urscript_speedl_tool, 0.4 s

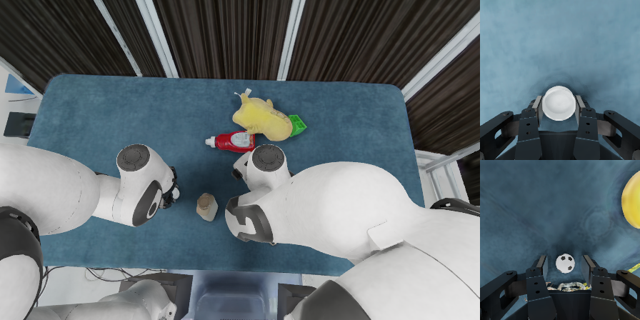R 51 840 198, 0 100 -1, 72 1 69, 42. L -237 840 205, 0 100 0, 11 0 99, 37. Camera 863, -1 93 36, 100 1 0

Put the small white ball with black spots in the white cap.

speedl(in_tool([-0.001, 0.001, -0.015, 0.00, 0.00, 0.00]), a=5) # right
rq_move(254) # right
speedl(in_tool([0.010, -0.002, -0.080, 0.00, 0.00, 0.00]), a=5) # left
rq_move(75) # left
